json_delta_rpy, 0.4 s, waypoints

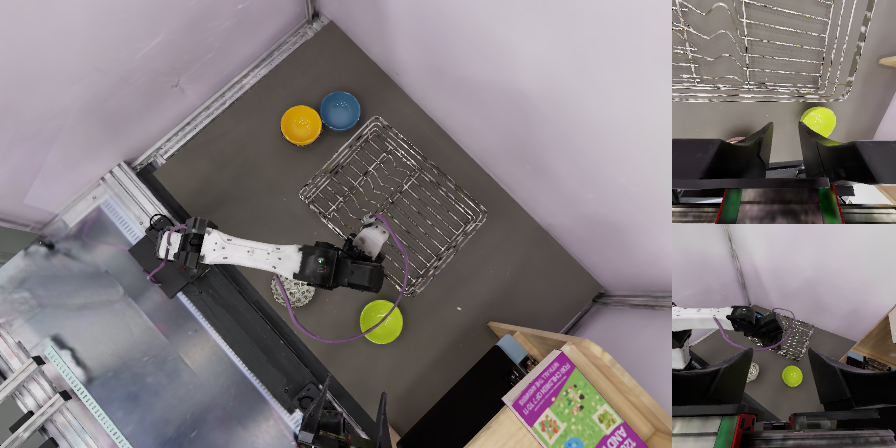R 155 -216 473, 86 52 0, 52 -86 0, 89. L 326 -80 162, 53 -12 -84, 14 -96 22, 38. Camera 238 -79 1199, 11 11 -99, 73 -68 0

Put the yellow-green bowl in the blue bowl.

{"right": {"rotation": {"roll": -0.1, "pitch": 0.1, "yaw": 0.0}}, "left": {"position": {"x": -59.8, "y": -74.9, "z": -43.0}, "rotation": {"roll": 2.3, "pitch": 0.4, "yaw": 1.9}, "grip": 0.44}}
